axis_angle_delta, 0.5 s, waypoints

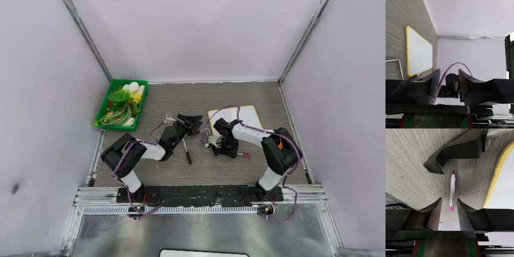R 214 -187 22, -2 -2 -100, 98 -19 -2, 41. L 329 -3 178, 82 -57 -2, 1 -1 100, 48. Camera -171 11 954, 50 2 -86, 0 -100 -2

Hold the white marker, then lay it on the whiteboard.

right position: 0.9 0.4 -2.8; rotation: 0.33 -0.88 0.34 1.5; gripper: 0.0
left position: 0.0 0.0 0.0; gripper: 4.9
